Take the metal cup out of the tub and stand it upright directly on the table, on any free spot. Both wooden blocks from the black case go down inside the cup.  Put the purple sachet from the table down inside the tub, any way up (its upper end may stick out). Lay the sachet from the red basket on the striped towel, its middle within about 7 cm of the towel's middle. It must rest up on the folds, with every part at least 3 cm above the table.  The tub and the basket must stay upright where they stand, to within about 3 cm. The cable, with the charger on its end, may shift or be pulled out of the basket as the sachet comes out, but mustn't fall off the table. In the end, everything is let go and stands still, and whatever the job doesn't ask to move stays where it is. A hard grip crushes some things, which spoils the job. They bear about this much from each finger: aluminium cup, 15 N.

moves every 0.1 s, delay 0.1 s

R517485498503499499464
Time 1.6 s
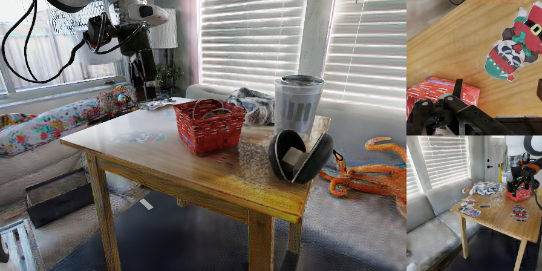C523 R466541394514596475452528583088e396441312

R533471497506498497464
R546466495507497496467
R553466493508496496476
R552471493507496496486
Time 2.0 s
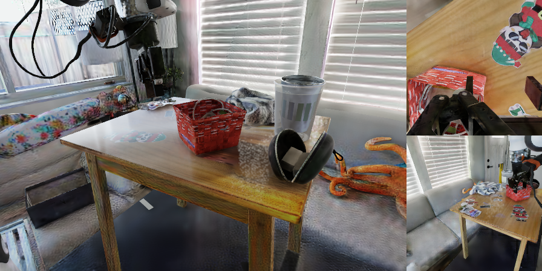C523 R475535393517597481451524584056e396441311

R551480493506496496495
R551486494505496496500
R549491495505496497500
R538494498503497498500
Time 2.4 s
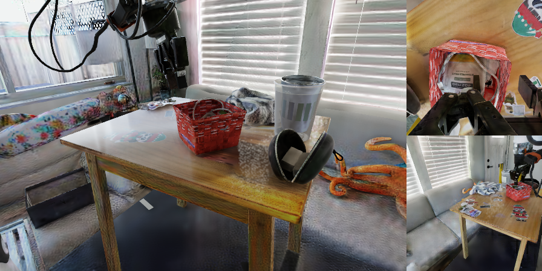C523 R489531391521597489450520584051e397441310

R535496499503497498500
R531497501502497498500
R530496500502497498500
R527496500
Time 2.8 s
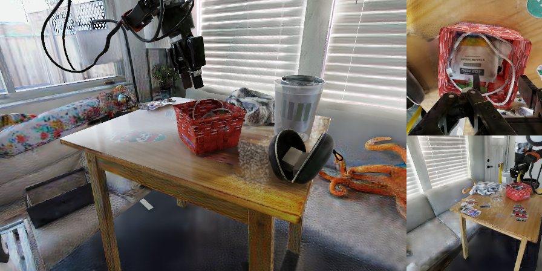C523 R497531390522597492450518584051e400440311

R525495500
R522495500501498499500
R521496500
R520496500
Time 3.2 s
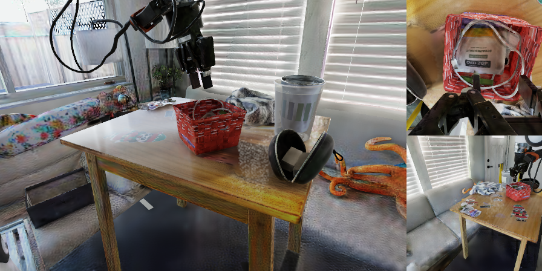C523 R501531390523597494449517584051e402440312

R519496500501498499500
R519496500
R515496500
R513496500
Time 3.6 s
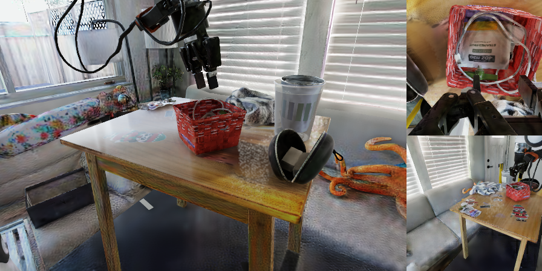C523 R504531389523597495449517584051e403440313

R510495501
R509495501
R509495501
R509495501
R508496500
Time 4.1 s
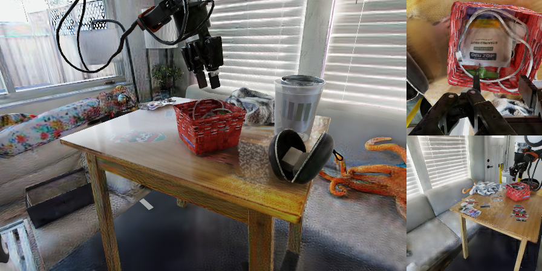C523 R505530390523597495449517584051e403440313

R506498500
R503500500
hold
hold
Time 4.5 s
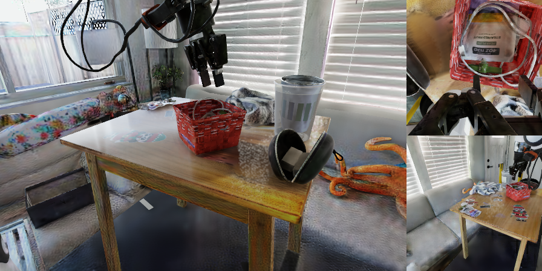C523 R507530390524597495448517584051e404440314

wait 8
R503512499
R507525499
R507526499
R509532499500502500500
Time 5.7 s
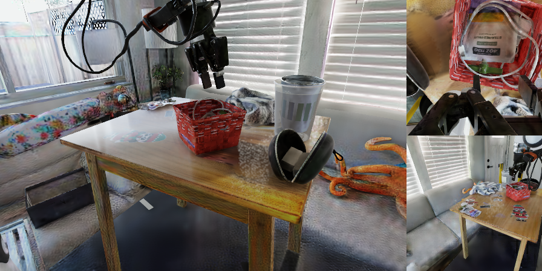C523 R508533390523597494447518583051e406440315

R509532498
R509530498501503499500
R507524499502503499500
R506521499502503499500
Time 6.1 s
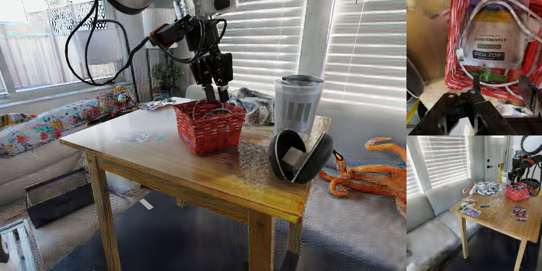C523 R510541390523597494447518583051e410440317

R505518498502503499500
R504517498501503499500
R503514498501503499500
R502513498501503499500
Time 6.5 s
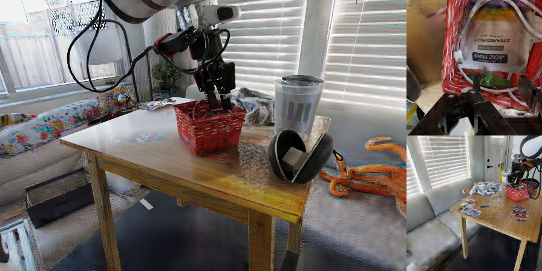C523 R511544390523597494447518583051e412440319

R502513498502503498500
R503514498502503498500
R503515497502503499500
R502513497501503499500
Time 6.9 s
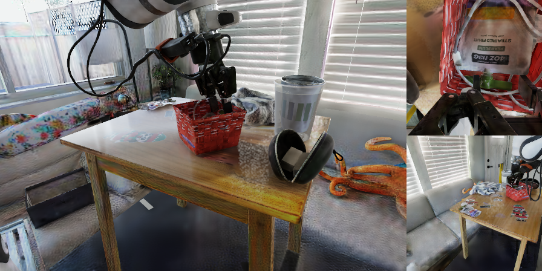C523 R512546390523597494447518583051e413440319

R501510497501503499500
R500508497501503499500
R500507497501503499500
R499506497501503499500
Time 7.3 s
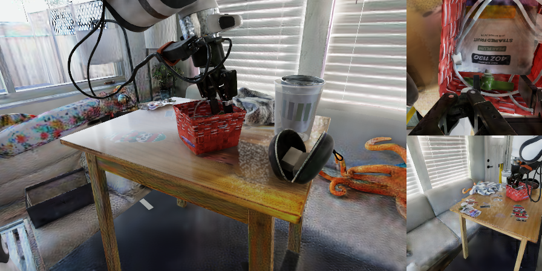C523 R512547390523597494447518583051e414440320

R499506497501503499500
R499506498
R499505498
R499504498
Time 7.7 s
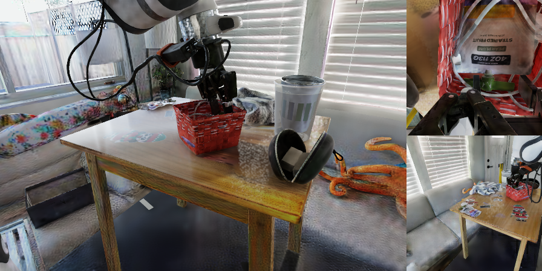C523 R512548390524597494449518584051e414440320

R498503498
R498502498
R498502498
R499501498
R499501498
R499501499
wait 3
R499500499500500500460
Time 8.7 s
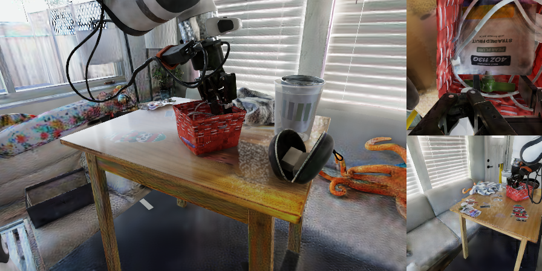C523 R512549389524597494450517585051e414440320

R499500499500500500460
R499500499500500500460
R499501500500500501460
R499501500500500501460
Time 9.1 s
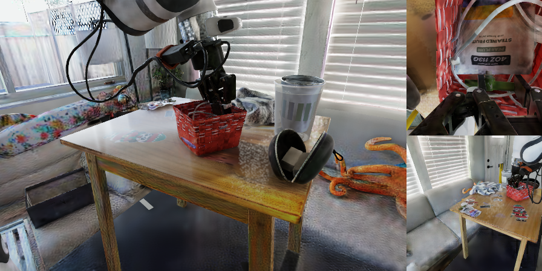C523 R512549389524597494450518585040e413440320

R499501500500500501460
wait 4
R496495500504500494490
R494489499509500487490
R491481499512500480490
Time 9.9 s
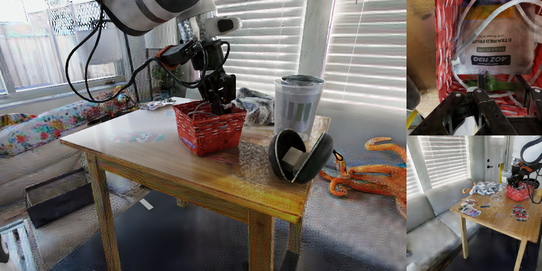C523 R512549389527596496450517585040e411440318

R488474498514500476490
R486468498515500474490
R485464499515500473490
R486461500515500473490
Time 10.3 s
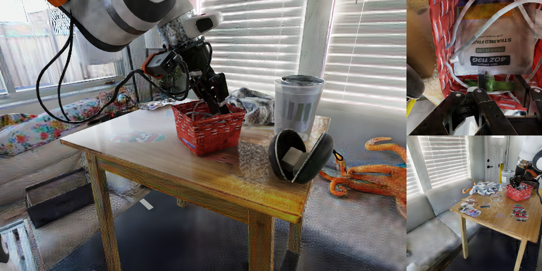C523 R510545389547588509454516587039e400441313

R488459502515500473490
R496453506512500478490
R503447509509500483490
R513441516505500490490
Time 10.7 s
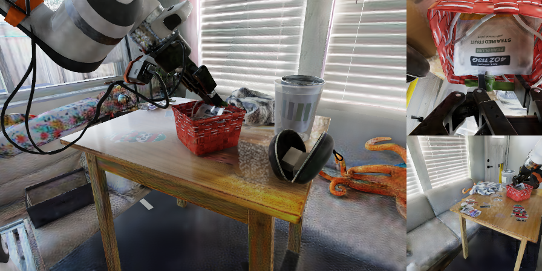C523 R507537389563576518457514589039e388442311

R521438522502500495490
R530436530497500504490
R536435537492498513490
R530449535493497512490
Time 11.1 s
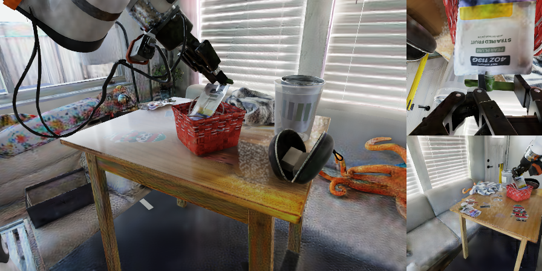C523 R512523391562577515459515590039e388443309

R524466531496496508490
R517483523498497503490
R510490516499497501490
R506489513
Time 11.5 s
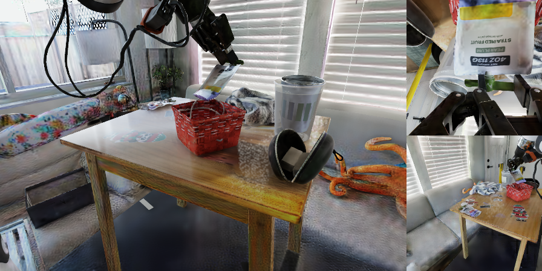C523 R517518396556582513457515589039e395441309

R505484511
R504484509
R503489506
R502495503
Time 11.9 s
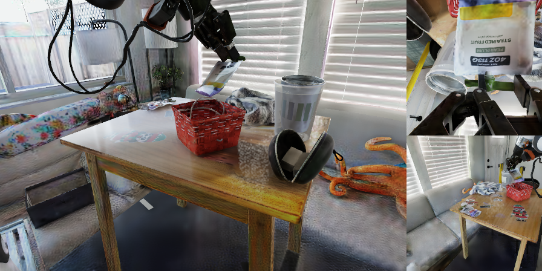C523 R518514399557581514456516588039e397441310

hold
R500502500
R500502499
hold
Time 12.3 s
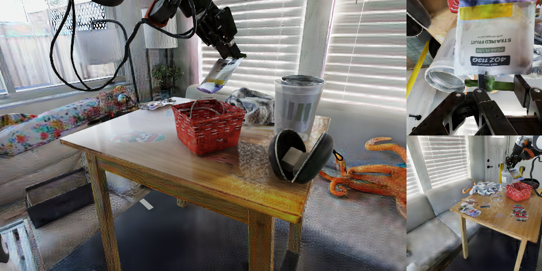C523 R518514399556582514455516588039e397441310

hold
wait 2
R508504511499504504490
R517508522497507508490
R525511532496510511490
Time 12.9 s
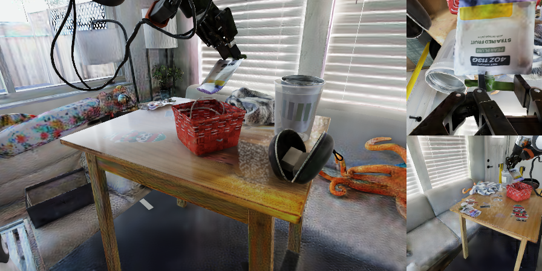C523 R519515399554583512456516589039e401441312

R531514541496512513490
R534517546496514514490
R536517546496514514490
R537516547496515513490
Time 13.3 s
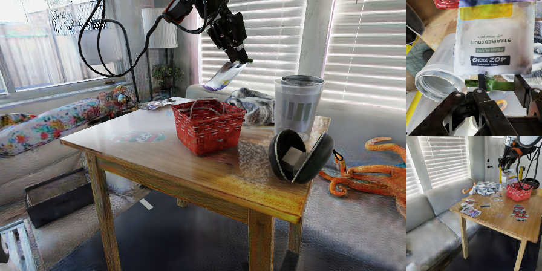C523 R526519409543590502463516592039e415441322

R537515547497515513490
R536514546497515513490
R536514546497516514490
R537514546496516514490
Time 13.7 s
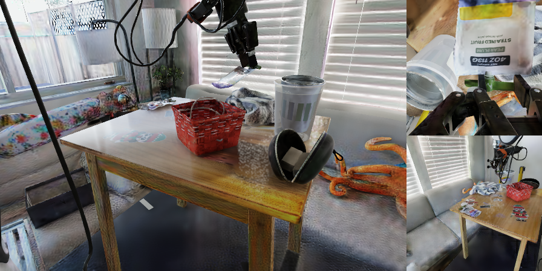C523 R534523419530595492472517594039e433448335

R534513543497515513490
R535518542498513510490
R534520539499511507490
R530518532500510505490
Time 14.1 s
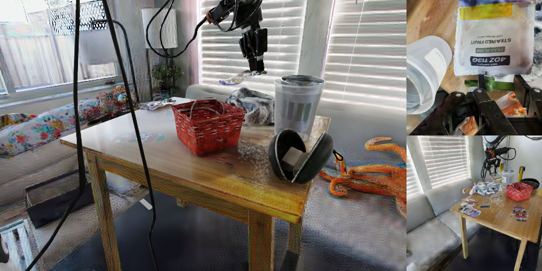C523 R541528429518597485478518596039e448461348

R526518525501508502490
R522517518501507500490
R519515513501506499490
R516511509501506498490
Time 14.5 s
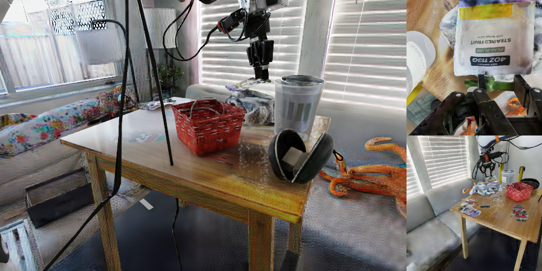C523 R546536435513598485480517596039e456472356

R514508506500506498490
R512504504500505497490
R511503502500505497490
R510504500500505497490
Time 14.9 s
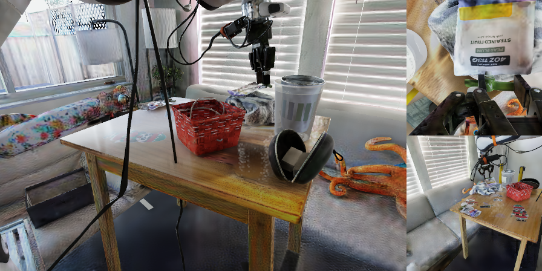C523 R547539437513598485480517596039e458475358

R509505499500505497490
R510506499500505497490
R510506499500505497490
R510504499500505496490
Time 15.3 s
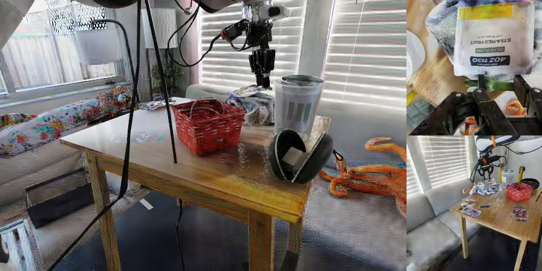C523 R547541437512598485480517596039e458476358

R510502500501505496490
R510499500501505496490
R510499500501505496490
R510499500501505496490
R510499500501505496490
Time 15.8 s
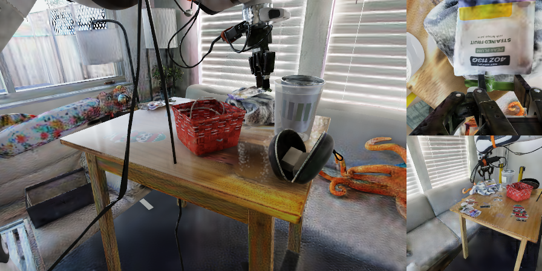C523 R547542437512598485481517597039e458477359

R509499500501504496490
R507499500500502497490
R504500500
R502500500
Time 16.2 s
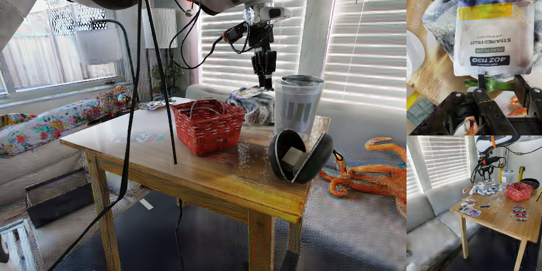C523 R549541437514598485485517597039e458477359

hold
hold
hold
R500500501500500500516
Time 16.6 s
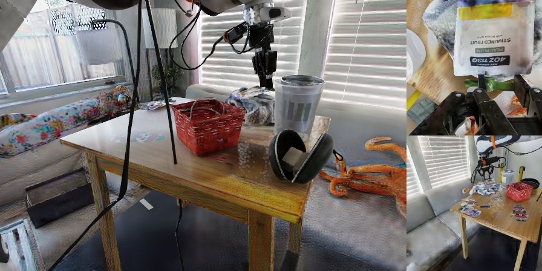C523 R550541437515598485485518597039e459477359

R500500501500500500516
R500500500500500500516
R500500500500500500510
hold
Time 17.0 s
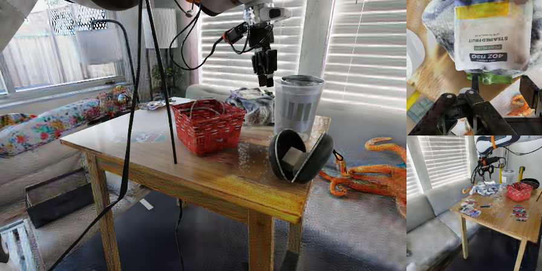C523 R550541437515598485485518597055e459477359

hold
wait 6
R500489499
R500478499
R501465486502495504500
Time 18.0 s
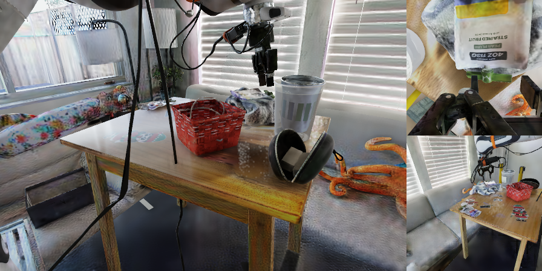C523 R550539438516598485485517597055e459477358

R502456473504490507500
R503453457507485511500
R502452445509482515500
R499462441507484513500
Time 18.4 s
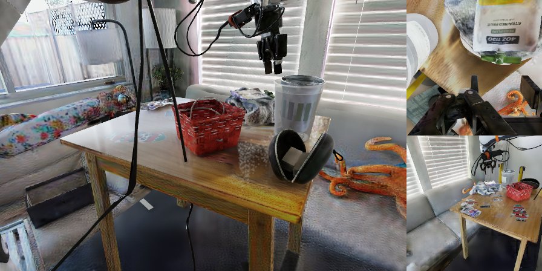C523 R555527430512599491476511596055e459473354

R495475442505487511500
R490486449503490508500
R486495453502491507500
R486498454502492506500
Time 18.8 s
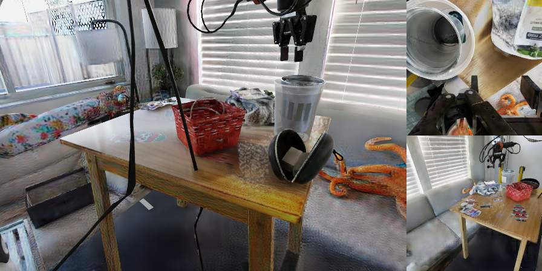C523 R559520413506600496467505594055e460467344

R487499457502493505500
R487499467502494504500
R487499472502495504500
R487499476502495503500
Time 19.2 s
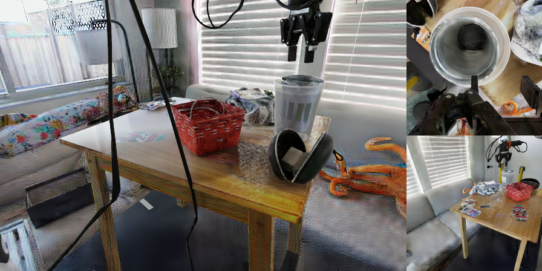C523 R560519402503600497464504593055e458463338

R488499479503495503500
R488499480503495503500
R489499482503495503500
R489500485502496502500
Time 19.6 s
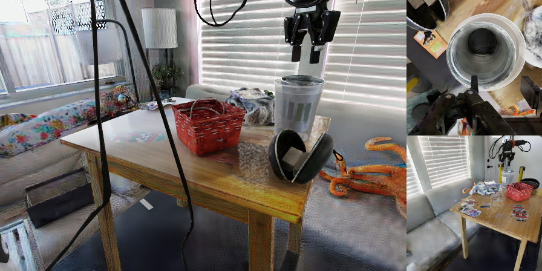C523 R561519396502600498463503593055e458461335

R489500488502496502500
R488500489502496502500
R488499489502496502500
R489499489503496502500
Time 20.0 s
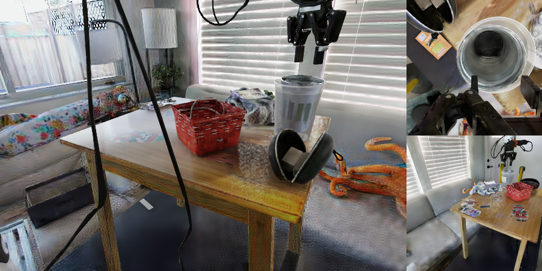C523 R561519393501600498462503592055e457460334

R489499492503497502500
R488499494502497501500
R488500496502497501500
R487500498502497501500
